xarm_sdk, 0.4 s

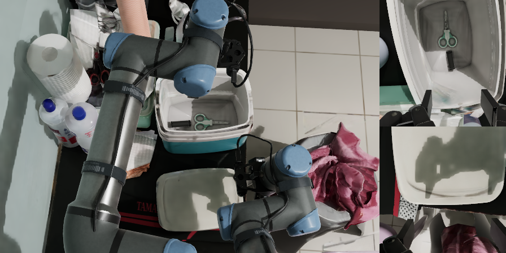R 447 -174 77, -2 21 -98, 99 14 0, 88. L 671 3 287, -4 10 -99, -100 0 4, 59. Camera 146 -20 1382, 35 2 -94, 6 -100 0
right.set_servo_cartesian([446.7, -173.6, 77.2, 179.8, -12.0, 98.0])
right.set_gripper_position(850)
left.set_servo_cartesian([671.0, 2.5, 286.5, 177.9, 5.6, -90.3])
left.set_gripper_position(577)

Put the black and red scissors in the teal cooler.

left.set_servo_cartesian([696.5, 85.4, 282.0, 170.5, 1.1, -129.8])
left.set_gripper_position(395)
